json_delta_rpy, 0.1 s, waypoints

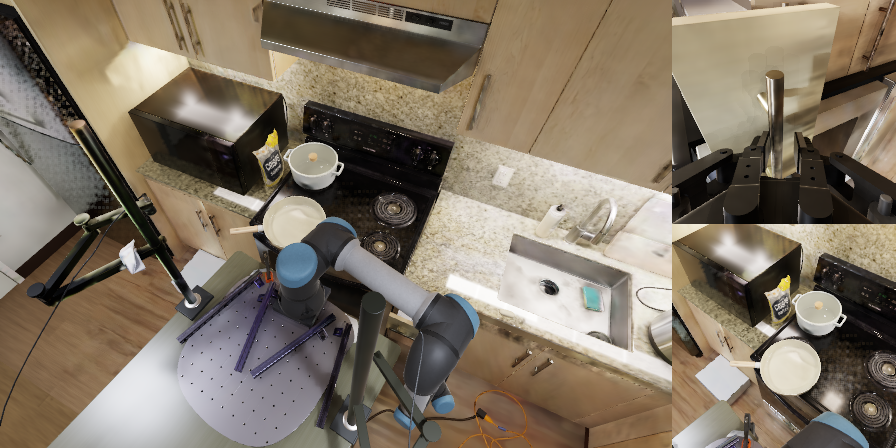R 196 -408 -74, 75 49 -44, -50 0 -86, 23. Camera -435 -337 1446, 55 27 -79, 44 -90 0

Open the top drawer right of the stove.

{"arm": {"position": {"x": -9.5, "y": 5.1, "z": 44.2}, "rotation": {"roll": 0.4, "pitch": 4.1, "yaw": 6.3}}}
